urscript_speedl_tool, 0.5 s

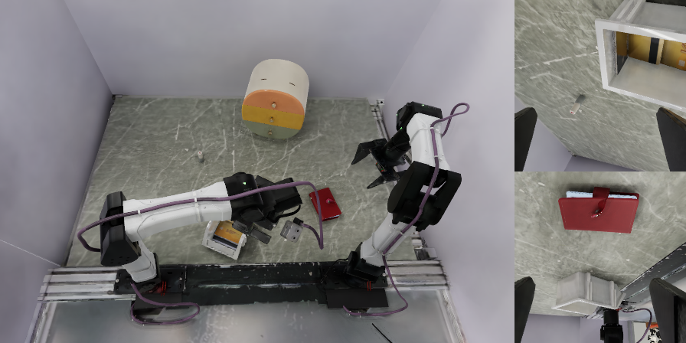R 369 777 466, -20 98 -7, 36 0 -93, 91. L 24 736 336, 20 91 37, -43 42 -80, 91. Camera 938, 4 86 51, 100 -4 0

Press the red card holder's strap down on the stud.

halt
